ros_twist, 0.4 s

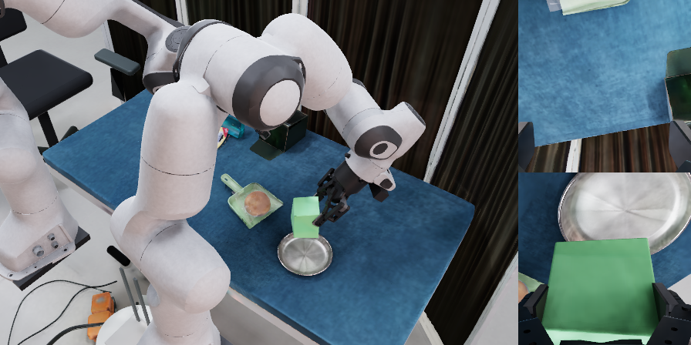R 404 -302 126, -44 39 -81, -75 -65 9, 63. L 445 -84 255, 47 -19 -86, 31 95 -4, 85. Camera -305 -687 1016, 57 45 -69, 62 -79 0

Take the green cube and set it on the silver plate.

right_twist: {linear: {x: -0.035, y: -0.043, z: -0.040}, angular: {x: 0.01, y: 0.00, z: -0.15}}
right_gripper: {position: 0.063}
left_twist: {linear: {x: 0.000, y: 0.000, z: 0.000}, angular: {x: 0.00, y: 0.00, z: 0.00}}
left_gripper: {position: 0.085}
